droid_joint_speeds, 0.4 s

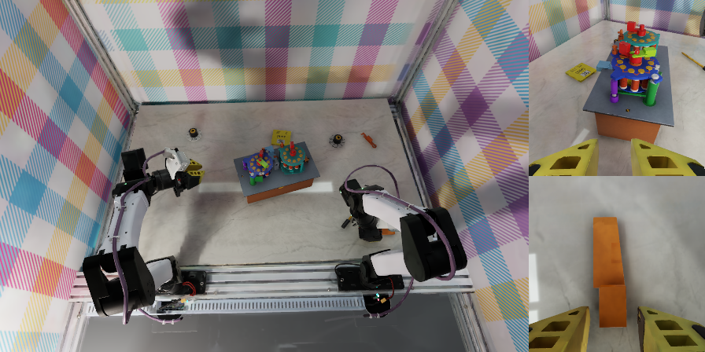R joints 14 78 31 -53 28 112, 151 -349 20, -5 -50 -87, -100 9 0, 31. L joints 12 67 44 -25 67 46, 288 209 212, 44 -84 -31, -88 -47 1, 20. Camera -162 21 959, 49 -1 -87, -2 -100 -1

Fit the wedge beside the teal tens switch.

[0.00, 0.00, -0.01, 0.01, 0.00, 0.00, 0.74, 0.00, 0.00, 0.00, 0.00, 0.00, 0.00, 0.81]
